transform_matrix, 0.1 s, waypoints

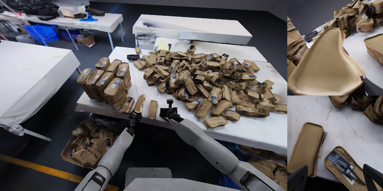R 569 -132 180, 72 2 -69, 3 -100 0, 83. L 606 116 96, 96 -27 0, -25 -87 -43, 63. Base. Camera 161 59 926, 60 0 -80, 1 -100 0
right matrix: 0.690 0.031 0.723 0.569 0.024 -1.000 0.021 -0.132 0.724 0.003 -0.690 0.180; gripper: 0.083
left matrix: -0.116 -0.248 0.962 0.606 -0.412 -0.869 -0.274 0.116 0.904 -0.428 -0.001 0.096; gripper: 0.063
base: 0.000 0.000 0.000

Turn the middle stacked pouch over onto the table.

right matrix: 0.693 0.042 0.720 0.568 0.030 -0.999 0.030 -0.130 0.720 0.001 -0.694 0.179; gripper: 0.084
left matrix: -0.118 -0.249 0.961 0.606 -0.413 -0.868 -0.276 0.116 0.903 -0.429 0.000 0.096; gripper: 0.022
base: 0.000 0.000 0.001
